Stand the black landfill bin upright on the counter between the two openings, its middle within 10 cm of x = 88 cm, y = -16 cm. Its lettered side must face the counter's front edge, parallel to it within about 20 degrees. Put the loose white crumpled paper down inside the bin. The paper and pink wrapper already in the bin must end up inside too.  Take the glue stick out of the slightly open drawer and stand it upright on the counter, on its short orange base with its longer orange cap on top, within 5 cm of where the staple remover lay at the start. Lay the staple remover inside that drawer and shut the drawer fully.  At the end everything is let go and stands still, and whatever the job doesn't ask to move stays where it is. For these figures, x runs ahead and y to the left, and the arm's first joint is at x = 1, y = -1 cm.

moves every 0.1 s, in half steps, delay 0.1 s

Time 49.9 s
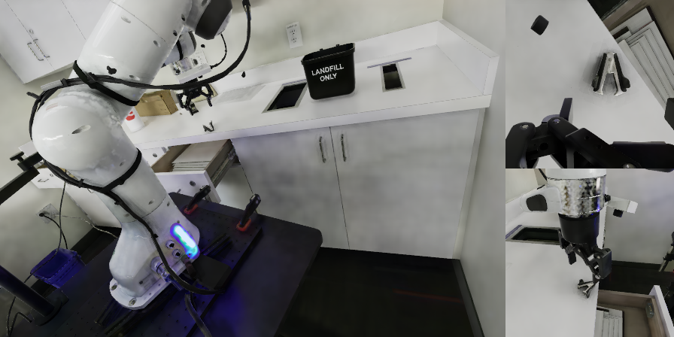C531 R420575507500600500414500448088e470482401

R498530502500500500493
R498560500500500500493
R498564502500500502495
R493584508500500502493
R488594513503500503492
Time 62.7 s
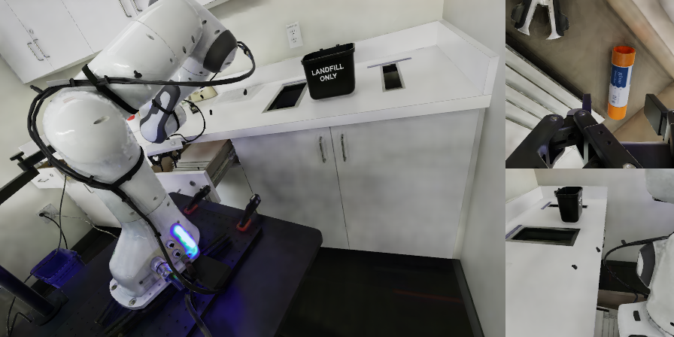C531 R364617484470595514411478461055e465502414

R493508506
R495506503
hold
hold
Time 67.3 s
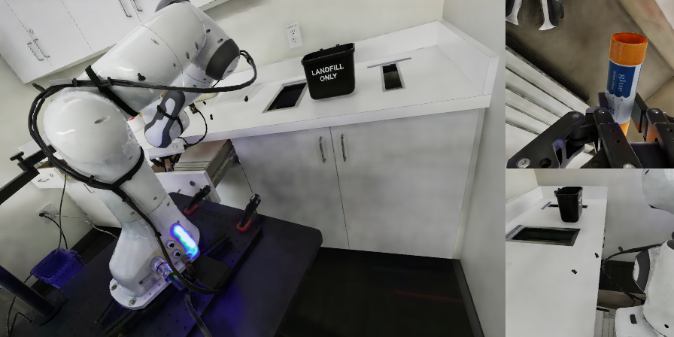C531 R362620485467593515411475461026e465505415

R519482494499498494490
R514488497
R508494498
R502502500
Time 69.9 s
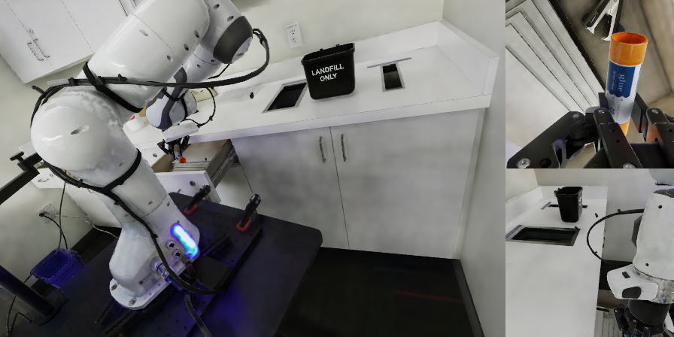C531 R385603484468594514425484436026e478495398

R623400512506468482490
R618402528505472485490
R614404537503476487490
R604426547503478487490
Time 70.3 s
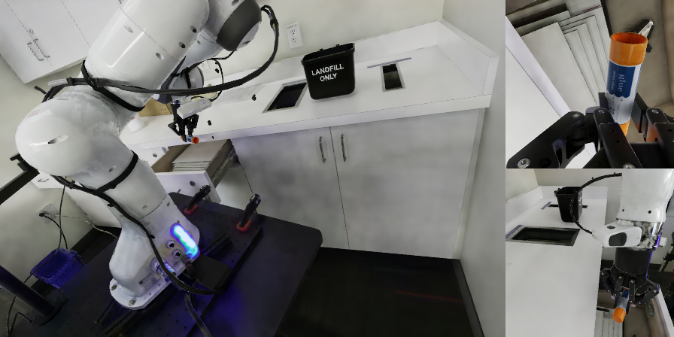C531 R403587488471595513435490425026e484489386

R595450551504480489490
R585468553504480489490
R559482538500486492490
R550504544501486494490
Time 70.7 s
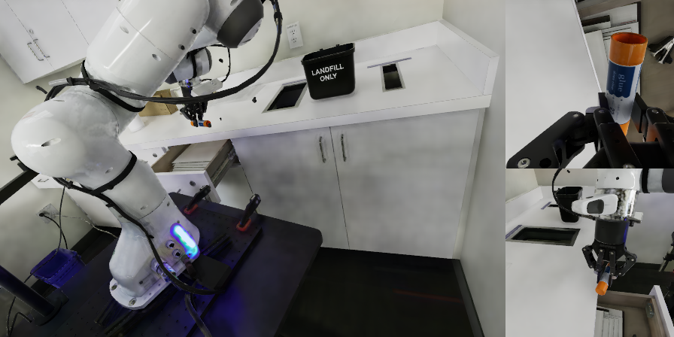C531 R417581496474596513442496419026e485489384

R544524552501486494490
R544542564501484496490
R536544556499486496490
R532556553499488496490
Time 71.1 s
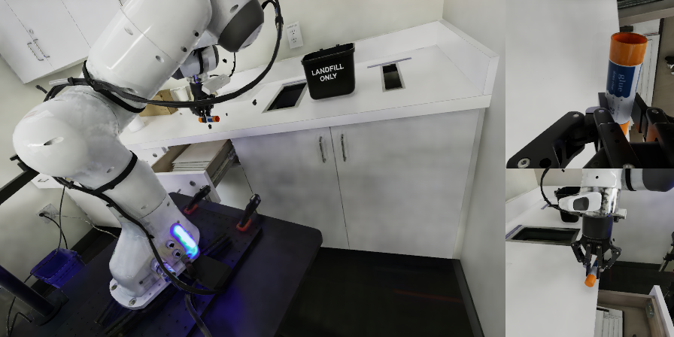C531 R424584502475596513448498414026e485491386

R529562549501490496490
R522560538501492496490
R516554527501496494490
R510536520501498494490
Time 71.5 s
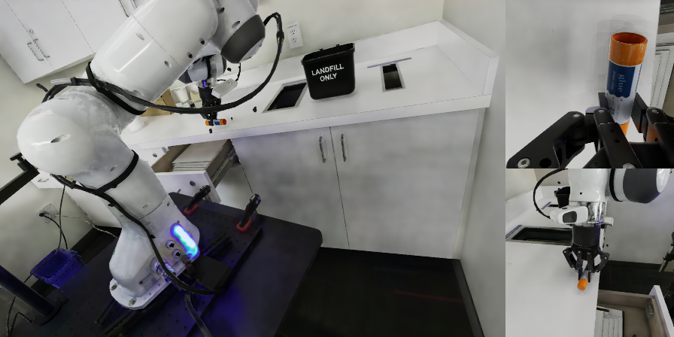C531 R427591506474596511452497412026e485496390

R507522515503500493490
R507512515503500493490
R509508512503500493490
R509508512503500493526
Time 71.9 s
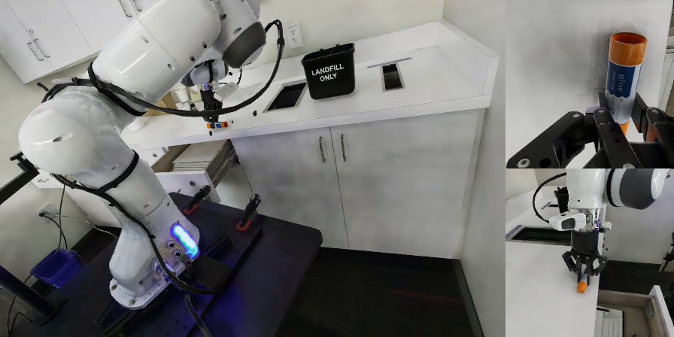C531 R426593507474596511452497412026e484498392

R509508512503500493526
R508508510503500493526
R506506507501500496519
R503504503502502498510
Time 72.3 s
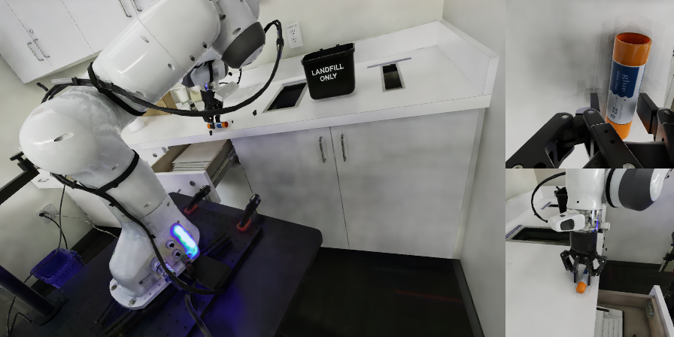C531 R427594508476596511453499412050e484499392

hold
hold
hold
hold
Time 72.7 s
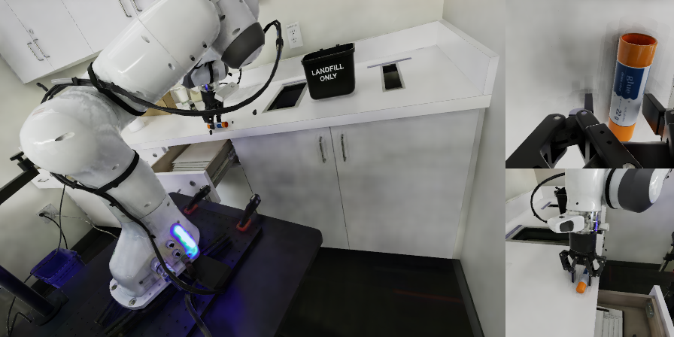C531 R427594509476596512453499412052e484499393

hold
R502498498
R501498496
R501498496
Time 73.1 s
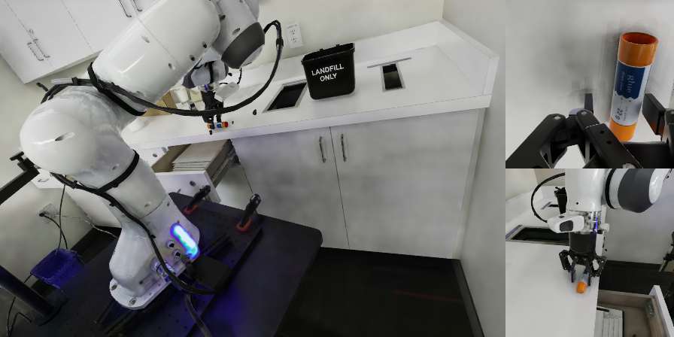C531 R427594509476596512452499412052e484498393

R501468496497500495500
R501440496494500489500
R501430494487498476500
R502432489476498464500
R500452490470500455500
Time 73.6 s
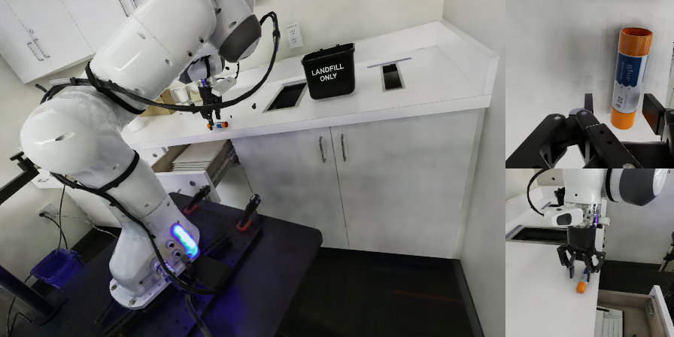C531 R428588509485598510452501412052e480493395

R499466494467500452500
R499482496467502452500
R505494495467502452500
R511502494467502452500
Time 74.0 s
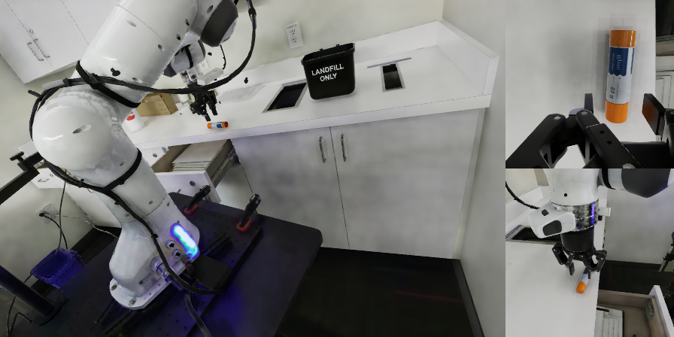C531 R427584508510599497453502412052e468486404

R513504493467502452500
R513506493467504452500
R513508493467504452500
R509510494474502467500
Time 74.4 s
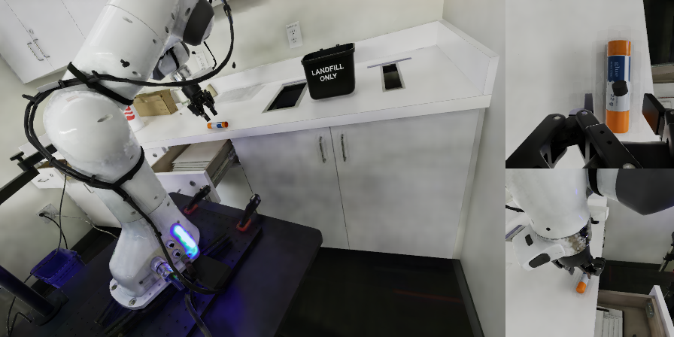C531 R428583508535592484452503412052e454484414

R507512494480502482500
R508516490484502493500
R513518485487502499500
R511522483488502503500
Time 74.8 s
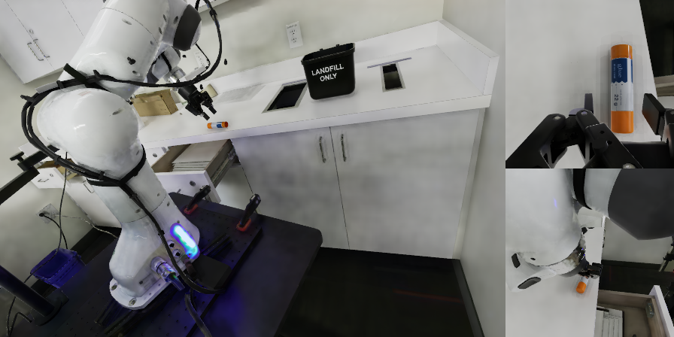C531 R428582510543589482452505412052e446485418

R506524480486500503500
R501524484489500504500
R496520489491498504500
R493514495495498505500
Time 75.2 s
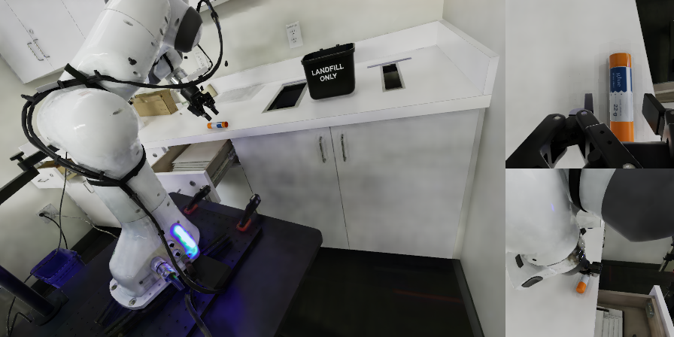C531 R430585508543587478451501413052e447487419

R491504498
R492498502
R494494501
R498494500
